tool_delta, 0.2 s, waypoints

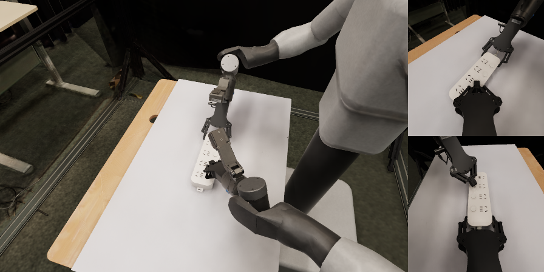R 40 653 521, -21 64 -74, -96 0 27, 67. L 24 633 407, -32 60 73, 91 0 40, 0. Camera 693, 0 77 63, 100 0 0

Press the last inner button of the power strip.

R500500500500500500491 L501500495500498500500
